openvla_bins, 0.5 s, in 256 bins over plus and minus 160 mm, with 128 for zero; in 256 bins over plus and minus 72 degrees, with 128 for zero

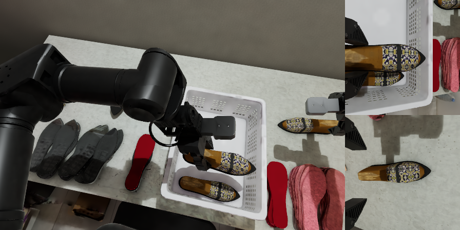R 580 9 689, 36 23 91, 9 -97 21, 87. L 112 129 594, 41 48 78, -21 88 -43, 49. Camera 801, 0 -44 -90

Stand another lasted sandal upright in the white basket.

133 142 176 129 124 128 205 127 152 183 121 126 128 16
